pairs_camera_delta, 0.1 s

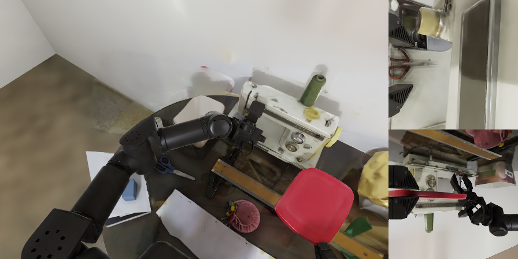R 357 331 613, -10 -82 57, -2 -57 -82, 11. L 249 19 948, 30 5 95, 85 44 -29, 63. Camera 899, -1 -54 -84

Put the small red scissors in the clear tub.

R: position x=+0 y=+0 z=+0 rotation rx=+0.0 ry=+0.0 rz=-0.1 grip=-11 | L: position x=+0 y=+2 z=+3 rotation rx=-0.1 ry=+0.0 rz=+0.0 grip=+1
